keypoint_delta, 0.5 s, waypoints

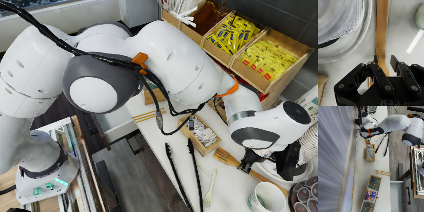R 325 677 251, 0 100 0, -60 0 -80, 35. Camera 708, 0 78 63, 100 0 0

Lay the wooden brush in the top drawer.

R502501501498500495503500503
